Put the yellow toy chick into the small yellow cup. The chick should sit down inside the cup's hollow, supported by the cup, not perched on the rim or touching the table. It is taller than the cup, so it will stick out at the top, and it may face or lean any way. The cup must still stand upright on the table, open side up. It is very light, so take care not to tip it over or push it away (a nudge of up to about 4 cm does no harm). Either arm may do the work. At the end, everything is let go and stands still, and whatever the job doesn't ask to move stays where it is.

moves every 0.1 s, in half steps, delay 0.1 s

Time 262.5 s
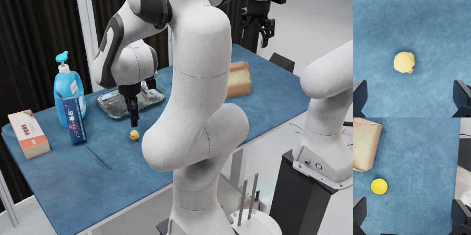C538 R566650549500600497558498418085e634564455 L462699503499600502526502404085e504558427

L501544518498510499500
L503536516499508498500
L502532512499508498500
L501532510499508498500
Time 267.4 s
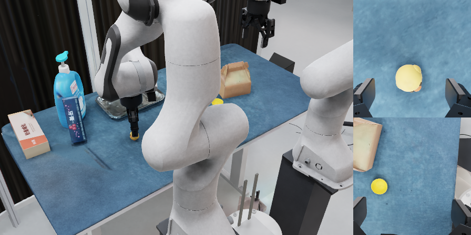C538 R566650549500600497558498418085e634564455 L462711506500600501519501402070e497562438

L495542510501500502491
L493534511501500502491
L493526511501500502482
L493520511501500502490
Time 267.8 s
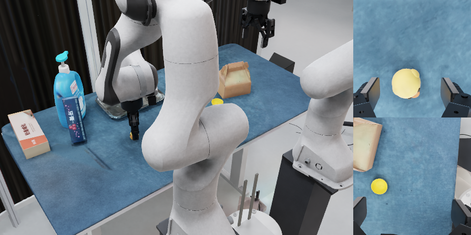C538 R566650549500600497558498418085e634564455 L463714505501600500519500402062e496564441

L493518512501500502482
L495518512501500502490
L495518510501500502485
L495518510501500502493
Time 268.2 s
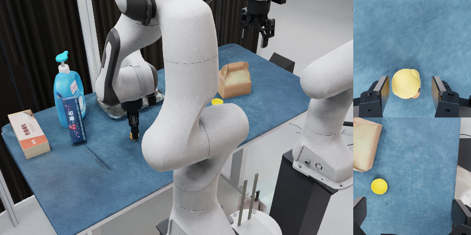C538 R566650549500600497558498418085e634564455 L462715505501600500519500402043e496564442

L496516507501500502488
L496512507500500500494
L497506505500500500488
L497500503500500500494
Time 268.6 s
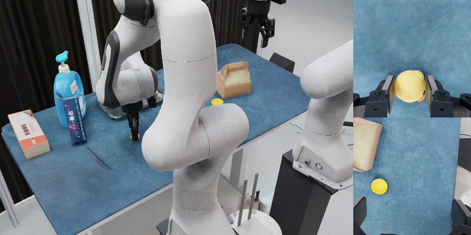C538 R566650549500600497558498418085e634564455 L462717506500600501519501402031e495565444

L499498502500500500469
L499498502500500500471
L499478502500500500471
L499456502500500500471
